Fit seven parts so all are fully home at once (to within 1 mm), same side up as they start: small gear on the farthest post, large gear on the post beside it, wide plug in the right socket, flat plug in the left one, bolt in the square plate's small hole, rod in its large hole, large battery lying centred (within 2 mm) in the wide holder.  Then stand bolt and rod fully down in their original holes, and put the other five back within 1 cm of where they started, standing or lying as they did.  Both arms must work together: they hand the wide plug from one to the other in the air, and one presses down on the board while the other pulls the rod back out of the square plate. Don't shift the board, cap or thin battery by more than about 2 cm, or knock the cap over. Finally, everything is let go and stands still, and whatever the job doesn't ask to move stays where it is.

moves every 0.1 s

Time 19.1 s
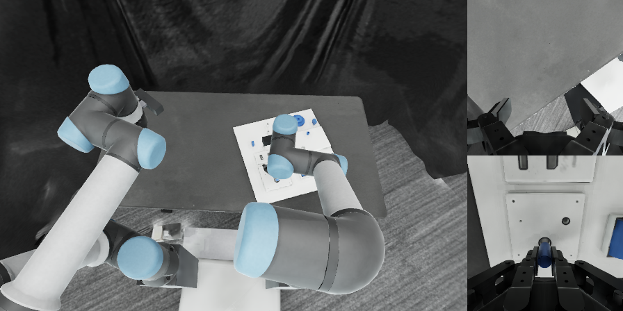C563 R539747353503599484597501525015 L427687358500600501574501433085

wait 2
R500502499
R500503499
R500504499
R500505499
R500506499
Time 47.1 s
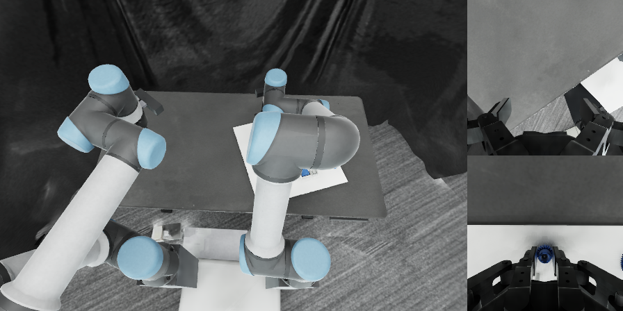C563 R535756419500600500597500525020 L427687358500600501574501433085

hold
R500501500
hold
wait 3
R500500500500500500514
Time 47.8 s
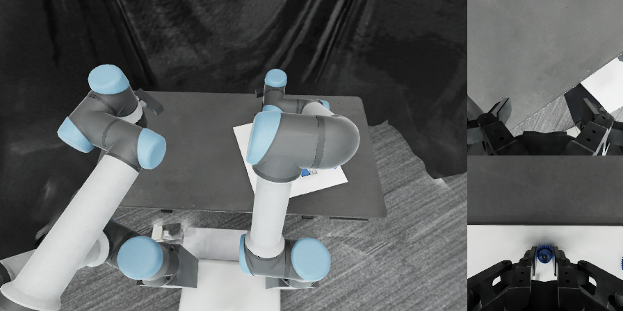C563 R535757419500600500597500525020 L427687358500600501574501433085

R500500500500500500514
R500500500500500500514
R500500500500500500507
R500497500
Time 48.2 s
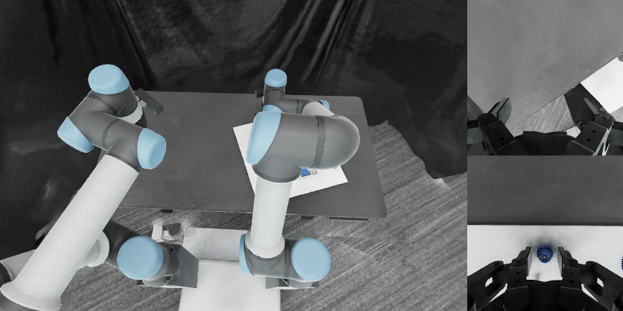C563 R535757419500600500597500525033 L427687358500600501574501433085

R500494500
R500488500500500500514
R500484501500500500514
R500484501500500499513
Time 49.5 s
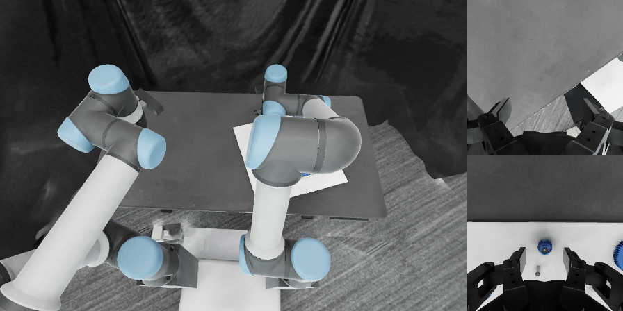C563 R535751419500600500597500525048 L427687358500600501574501433085

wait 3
R521499505
R569499513
R613499515
R608500510
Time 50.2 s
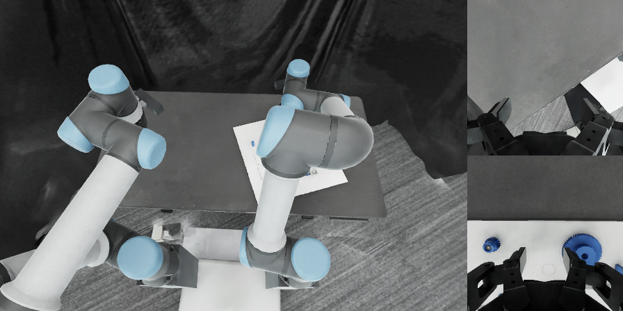C563 R561750424501600500597499525048 L427687358500600501574501433085

R559501502
R517502500
R500503499
R500503499
R500503499
R500503499
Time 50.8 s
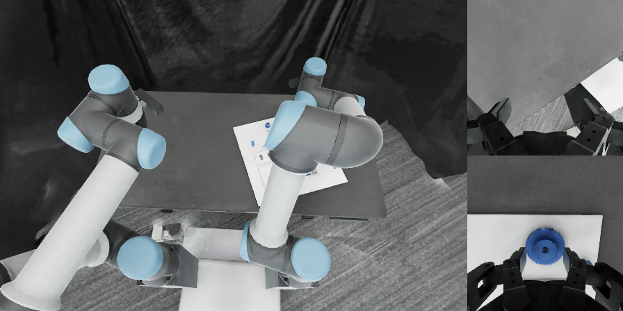C563 R570750425501600500597499525048 L427687358500600501574501433085

R500503499
R500502499
hold
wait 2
R500505500
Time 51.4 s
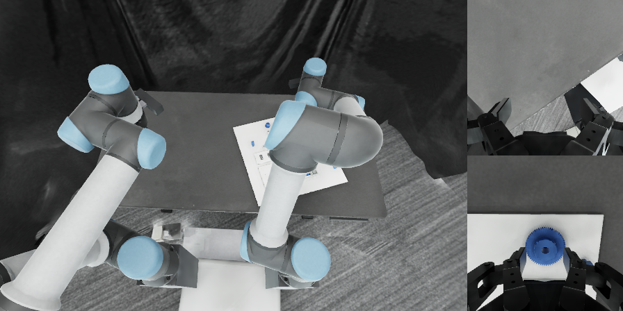C563 R570750425501600500597500525048 L427687358500600501574501433085

R501509501
R501508501
R500507500
R500507500
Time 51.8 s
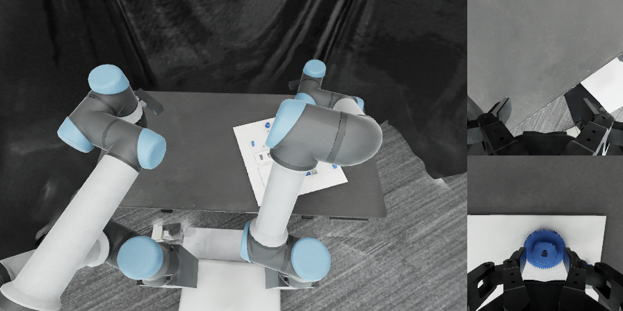C563 R570753425500600500597500525048 L427687358500600501574501433085

R500508500
R500505500
hold
hold
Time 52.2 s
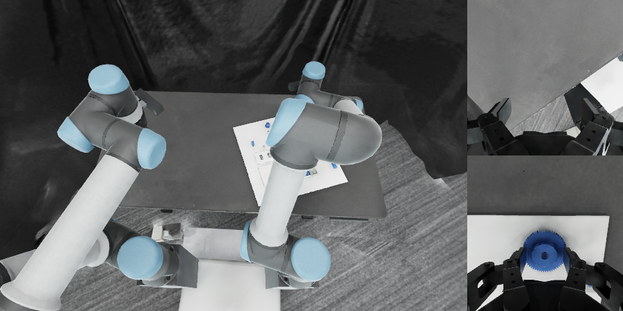C563 R570755425500600500597500525048 L427687358500600501574501433085

hold
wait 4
R500500500500500500460
R500499500500500500460
R500499500500500500460
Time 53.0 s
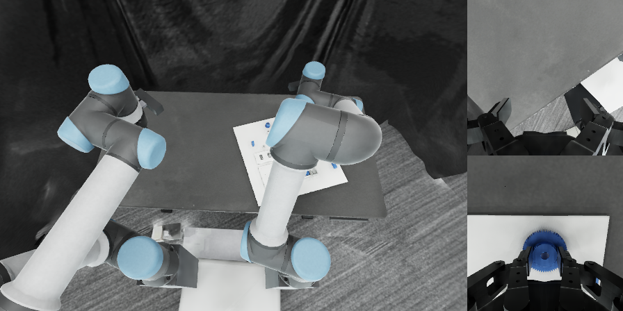C563 R570755425500600500597500525031 L427687358500600501574501433085

R500500500500500500469
R500500500500500500469
R500499500500500500469
R500497500
R500494500
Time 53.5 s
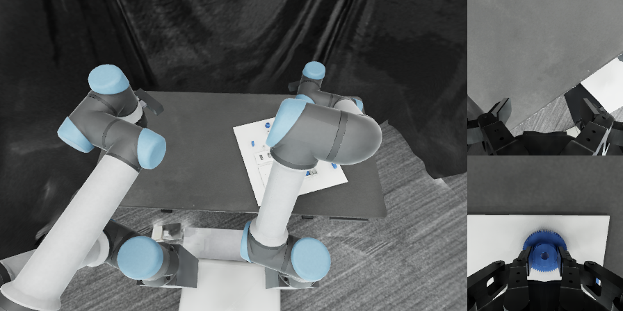C563 R570755425500600499597500525031 L427687358500600501574501433085

R500488500
R500483501
R500482502
R501485502
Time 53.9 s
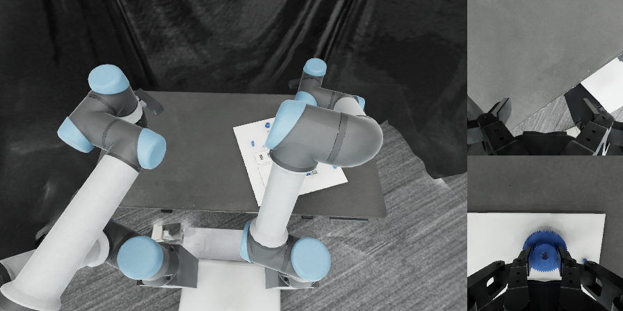C563 R570751424500600499597500525031 L427687358500600501574501433085

R501490502
R500493502
R500495502
R500495502
R501496502
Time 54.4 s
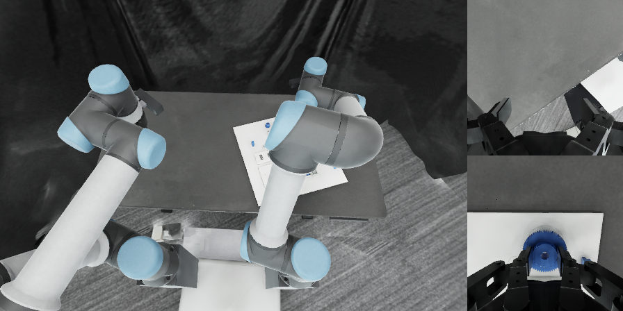C563 R570749424500600499597500525031 L427687358500600501574501433085

R500496502
R500497501
R500498501
hold
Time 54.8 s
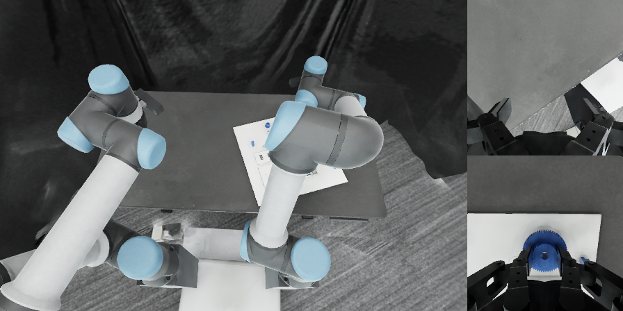C563 R570749425500600500597500525031 L427687358500600501574501433085

hold
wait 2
R476499494
R425498476
R383498456
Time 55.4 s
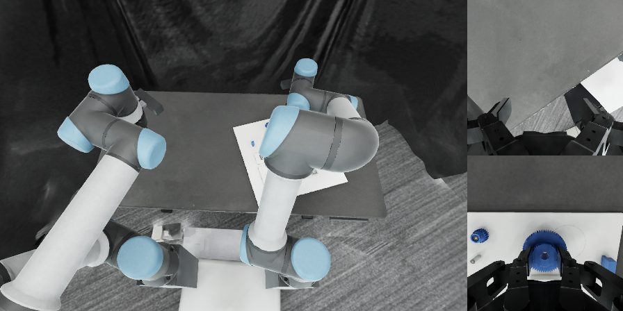C563 R555748419500600500597500525031 L427687358500600501574501433085

R394499453
R444500472
R485500491
hold
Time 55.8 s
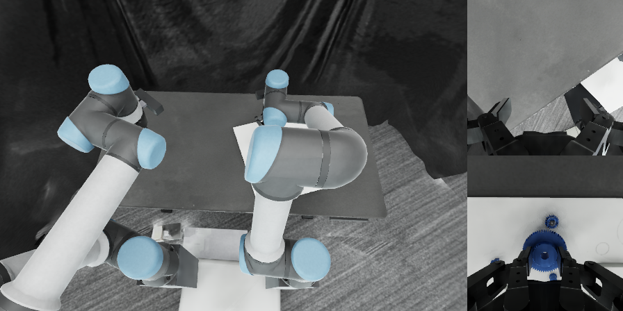C563 R535748409500600500597500525031 L427687358500600501574501433085

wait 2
R500502499
R500503498
R500505498
R500507499
R500506499
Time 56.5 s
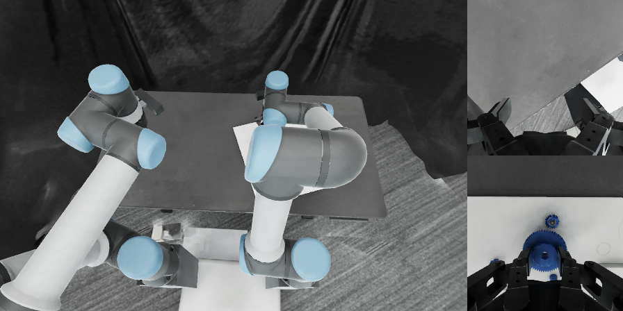C563 R535749409500600500597499525031 L427687358500600501574501433085

R500506499
R500505499
R500505499
R500504499
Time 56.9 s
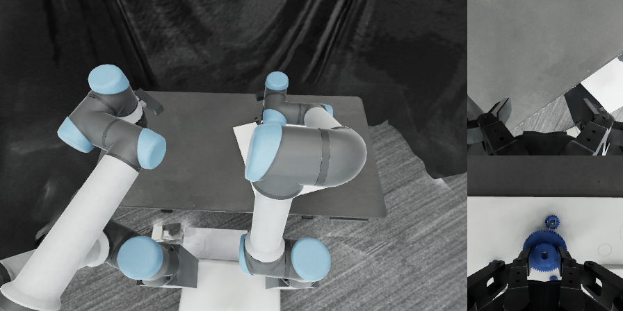C563 R535750409500600500597499525031 L427687358500600501574501433085

R500504499
R500503499
R500503500
R500502500
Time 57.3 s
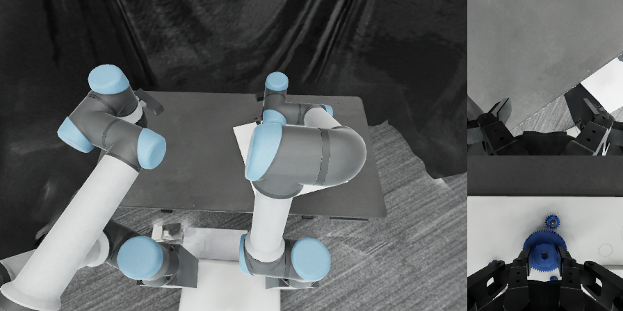C563 R535750409500600500597500525031 L427687358500600501574501433085

R500502500
R500501500
R500502500
R500502500
R500503500
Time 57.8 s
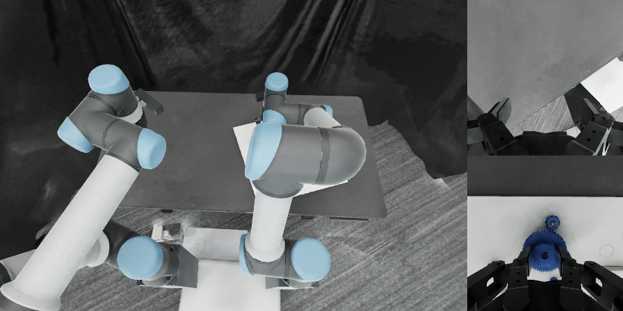C563 R535751409500600500597500525031 L427687358500600501574501433085

R500503500
R500503500
R500503500
R500504499
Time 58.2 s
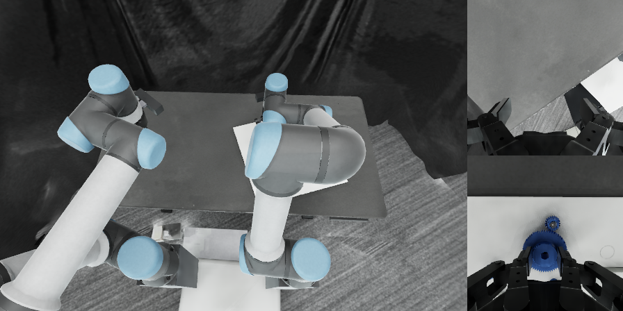C563 R535752409500600500597500525031 L427687358500600501574501433085

R500504499
R500503499
R500502500
R500503500
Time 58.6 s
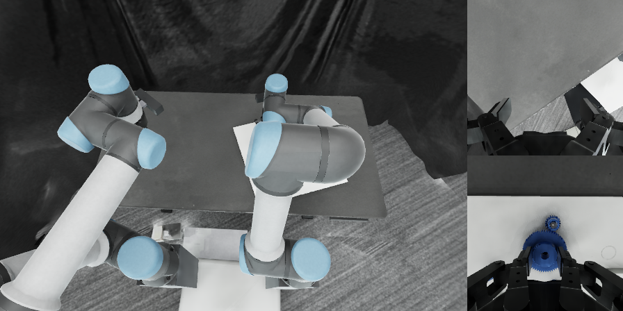C563 R535752409500600500597500525031 L427687358500600501574501433085

R500504500
R500503500
R500502500
R500502499
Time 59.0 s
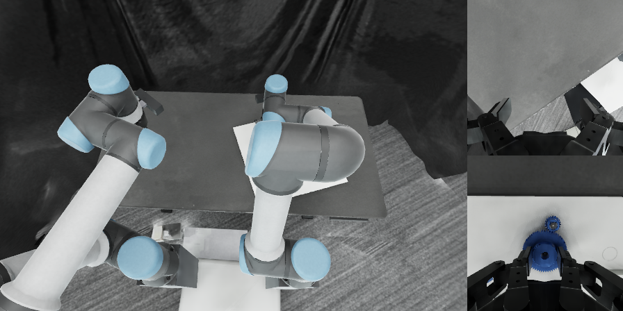C563 R535753409500600500597500525031 L427687358500600501574501433085

R500503499
R500503500
R500502500
R500502500
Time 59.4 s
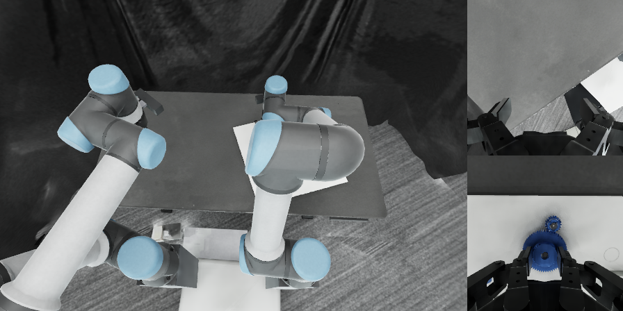C563 R535754409500600500597500525031 L427687358500600501574501433085

hold
hold
hold
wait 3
R500500500500500500514
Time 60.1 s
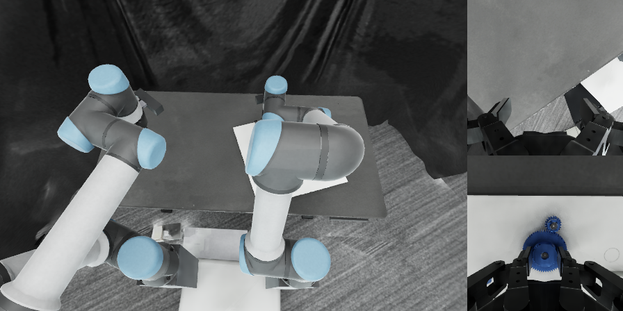C563 R535755409500600500597500525031 L427687358500600501574501433085

R500500500500500500514
R500500500500500500514
R500500500500500500508
R500497500
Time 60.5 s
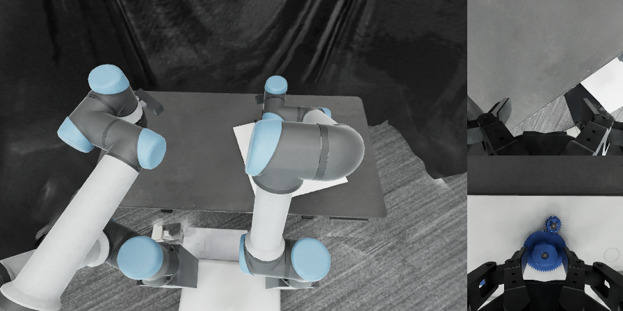C563 R535755409500600500597500525045 L427687358500600501574501433085

R500494500
R500491500
R500488501
R500491501
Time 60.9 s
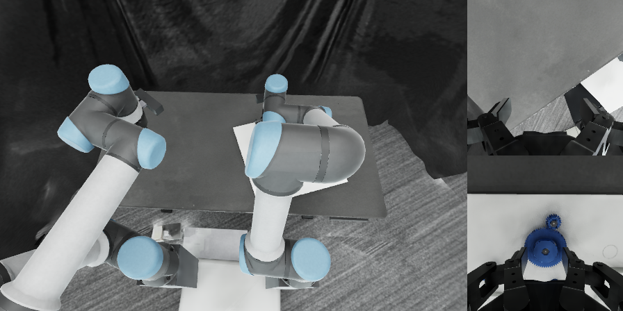C563 R535752409500600499597500525045 L427687358500600501574501433085

R501494502
R501497502
R500497502
R500497502
R500497502
R500498501
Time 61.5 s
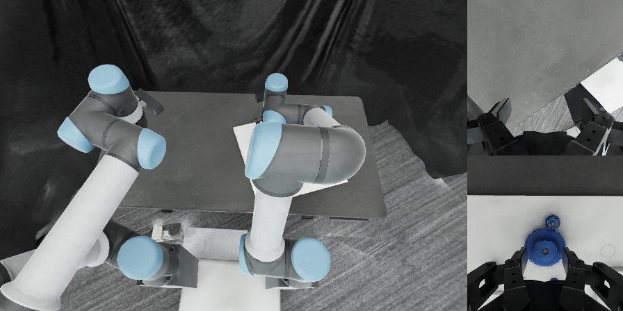C563 R535752409500600500597500525045 L427687358500600501574501433085

hold
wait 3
R515499506
R553497518
R600495529
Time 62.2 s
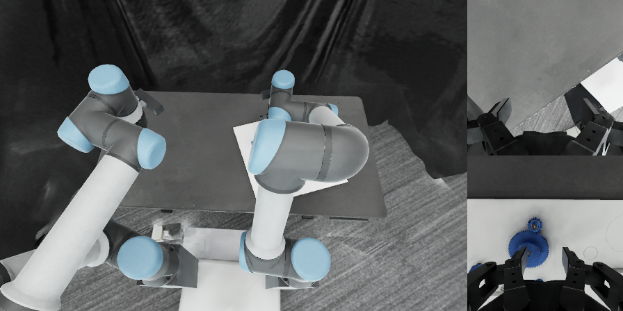C563 R546750413501600500597499525045 L427687358500600501574501433085

R632494528
R632495517
R597498506
R547501500
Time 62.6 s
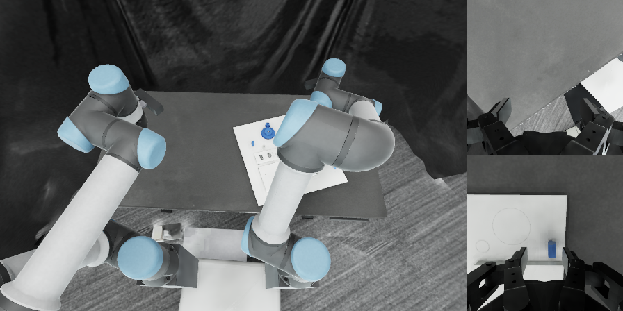C563 R587748421501600500597499525045 L427687358500600501574501433085

R511503499
R500503499
R499503500
R499503499
R500502500
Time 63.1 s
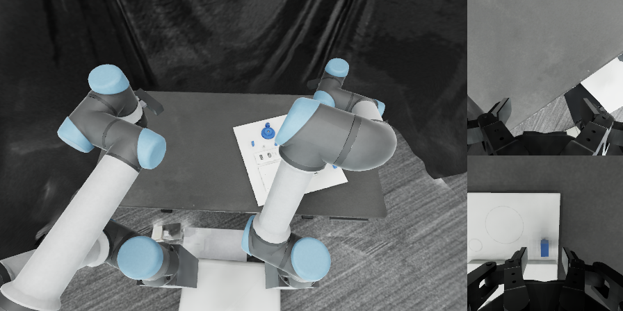C563 R588748421501600500597499525045 L427687358500600501574501433085

R500502500
hold
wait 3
R500505500500499500484
R500509500500498500484
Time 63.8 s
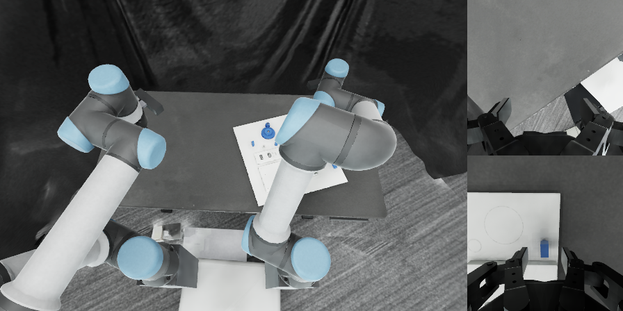C563 R588749421500600500597500525044 L427687358500600501574501433085

R500510499500498500486
R500509499
R500509499
R500510500
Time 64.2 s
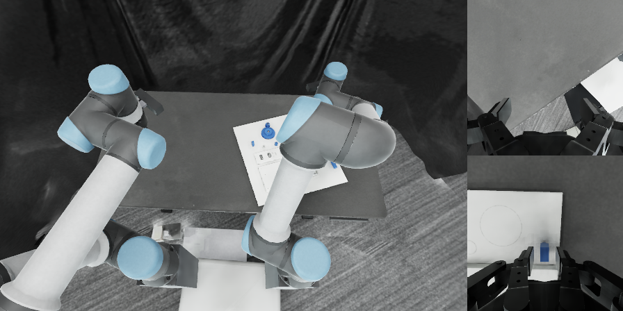C563 R588753421501600500596500527029 L427687358500600501574501433085

R500508500
R500505500
R500502499
hold
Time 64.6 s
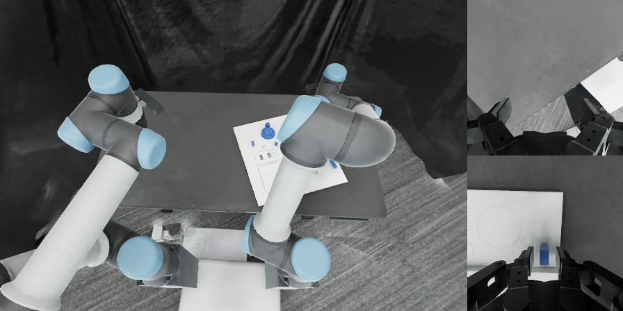C563 R588754421500600500596500527029 L427687358500600501574501433085

hold
hold
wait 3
R500500500500500500471
R500500500500500500471
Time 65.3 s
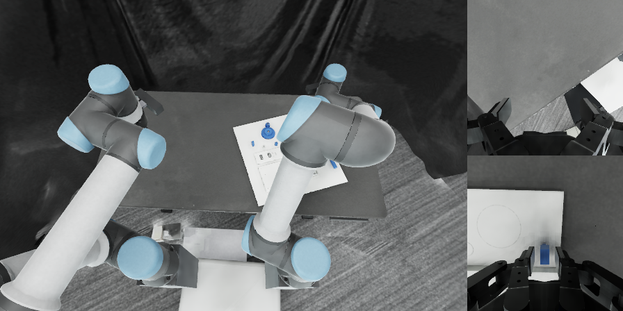C563 R588754421500600500596500527020 L427687358500600501574501433085

R500500500500500500473
R500500500500500500488
R500497500500500500489
R500494500500500500489
R500488500
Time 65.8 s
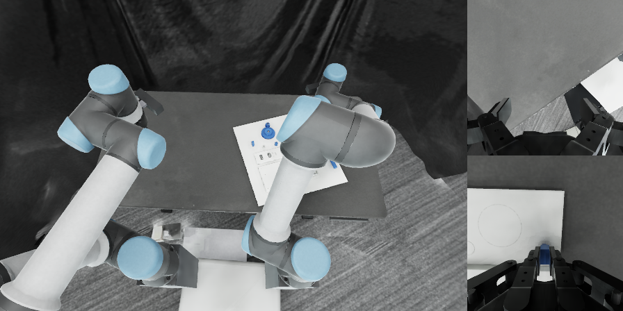C563 R588754421500600499596500527011 L427687358500600501574501433085

R500484501
R500486501
R501489502
R501489502
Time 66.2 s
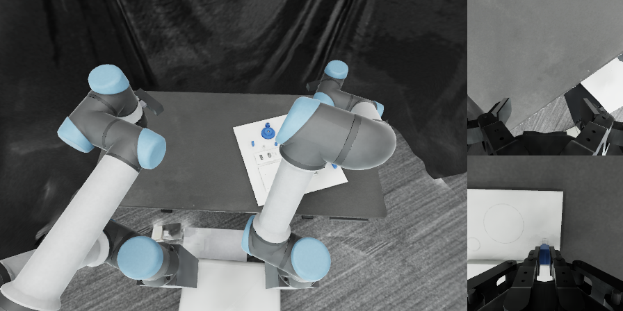C563 R588750421500600499596500527011 L427687358500600501574501433085

R501491502
R500494501
R500497501
R500497501
R500497501
R500497501
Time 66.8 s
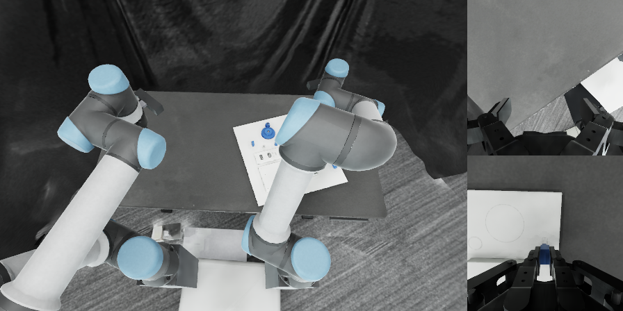C563 R588748421500600500596500527011 L427687358500600501574501433085

R500498501
hold
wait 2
R490499497
R463498488498500497490
